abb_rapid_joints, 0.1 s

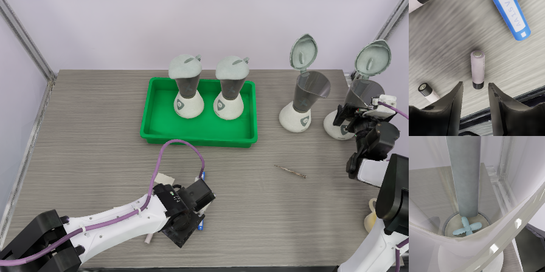R joints -22 119 56 60 -11 -1, 523 -478 108, 98 -18 -4, -18 -98 0, 88. L joints -53 98 60 -46 -1 -15, 159 78 25, 7 -7 -99, -63 -78 1, 28. Camera -3 7 850, 50 -1 -86, -1 -100 1
T_ROB_R: MoveAbsJ [-21.6,118.6,55.5,60.5,-11.4,-1.0], vmax, fine, tool0;
T_ROB_R: g_MoveTo 88.3;
T_ROB_L: MoveAbsJ [-53.4,98.1,59.6,-45.7,-1.3,-14.8], vmax, fine, tool0;
T_ROB_L: g_MoveTo 28.4;

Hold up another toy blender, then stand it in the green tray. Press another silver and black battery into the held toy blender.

T_ROB_R: MoveAbsJ [-20.7,119.7,56.5,58.4,-10.5,-1.3], vmax, fine, tool0;
T_ROB_R: g_MoveTo 89.3;
T_ROB_L: MoveAbsJ [-53.6,99.2,59.6,-45.1,-1.7,-15.6], vmax, fine, tool0;
T_ROB_L: g_MoveTo 28.1;
